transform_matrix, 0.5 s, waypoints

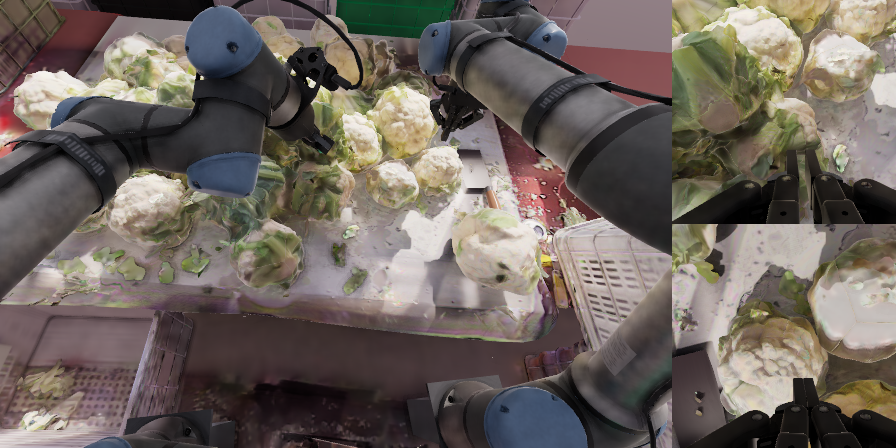R 624 -356 190, -13 5 -99, 30 95 1, 1. L 518 -27 292, 33 -37 -87, -74 -67 0, 7. Camera 76 5 760, 48 -9 -87, -10 -99 4
right matrix: -0.945 0.300 -0.132 0.624 0.296 0.954 0.055 -0.356 0.142 0.012 -0.990 0.190; gripper: 0.001
left matrix: 0.578 -0.744 0.334 0.518 -0.648 -0.668 -0.367 -0.027 0.496 -0.005 -0.868 0.292; gripper: 0.007

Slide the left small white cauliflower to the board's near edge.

right matrix: -0.980 0.178 -0.090 0.660 0.177 0.984 0.013 -0.296 0.091 -0.004 -0.996 0.180
left matrix: 0.583 -0.738 0.339 0.585 -0.642 -0.675 -0.364 0.044 0.498 -0.005 -0.867 0.283; gripper: 0.000
